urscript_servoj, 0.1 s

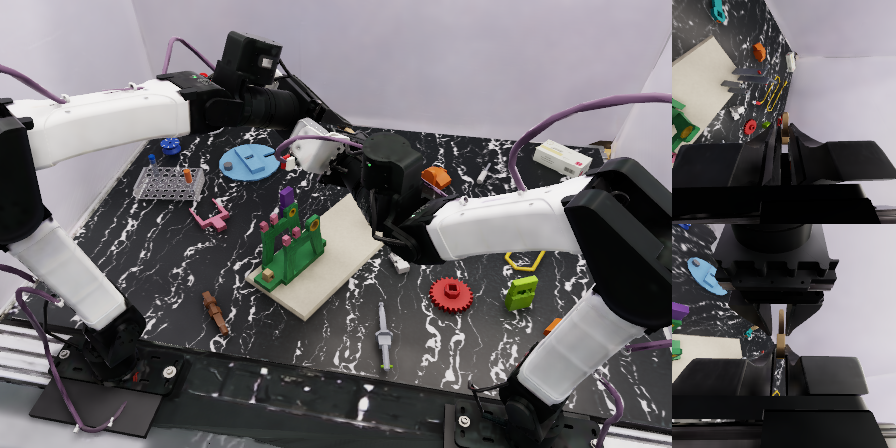R joints 58 81 41 40 27 -60, 312 -8 264, 86 51 2, 24 -43 87, 12. L joints -34 80 67 -16 1 -77, 333 25 270, 72 -53 -45, 23 -43 87, 22. Camera -351 -97 716, 71 13 -69, 18 -98 0
servoj([1.0119, 1.4087, 0.7226, 0.6984, 0.4741, -1.0503]) # right
rq_move(222) # right
servoj([-0.5967, 1.3939, 1.1779, -0.2752, 0.0248, -1.3490]) # left
rq_move(192) # left

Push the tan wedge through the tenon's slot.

servoj([1.1106, 1.4058, 0.6725, 0.6691, 0.5210, -0.8729]) # right
rq_move(255) # right
servoj([-0.5921, 1.3151, 1.1851, -0.3648, 0.0236, -1.3583]) # left
rq_move(190) # left
